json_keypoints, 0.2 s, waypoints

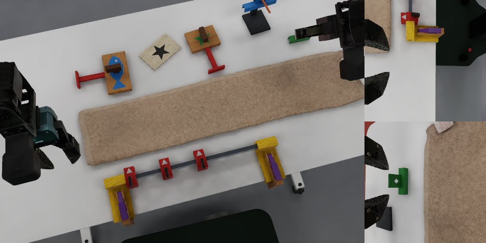R 628 -418 72, 51 -1 -86, -1 100 -2, 46. L 388 271 142, -24 0 -97, -3 100 0, 41. Camera 170 50 856, 33 -8 -94, -23 -97 0
{"right": {"points": [566.9, -416.7, 175.7, 628.0, -450.6, 72.7, 627.2, -384.7, 71.7]}, "left": {"points": [416.5, 271.7, 258.9, 387.0, 301.6, 142.5, 388.9, 240.9, 142.2]}}

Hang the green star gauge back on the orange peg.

{"right": {"points": [565.1, -397.3, 198.3, 633.1, -428.3, 98.8, 630.8, -362.2, 98.6]}, "left": {"points": [416.5, 271.5, 258.8, 386.9, 302.3, 142.5, 388.8, 240.3, 142.1]}}
